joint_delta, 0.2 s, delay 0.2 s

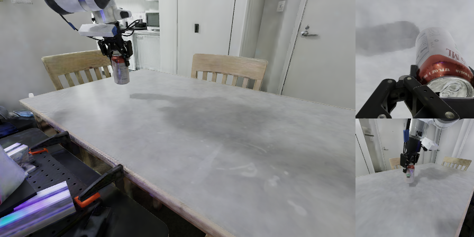R joints 22 16 4 -130 -10 161 15, 534 264 139, 22 7 -97, -31 95 0, 67. Camera 26 -421 308, 71 53 -47, 60 -80 0

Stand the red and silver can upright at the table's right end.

R409448454419537546450499
